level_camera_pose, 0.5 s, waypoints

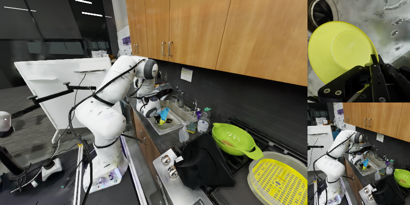R 23 706 866, 11 95 29, -37 31 -88, 4. Camera 760, -2 47 88, 100 4 0
R506677466511595529463531412004

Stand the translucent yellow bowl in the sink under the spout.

R507680467512595529462532413000
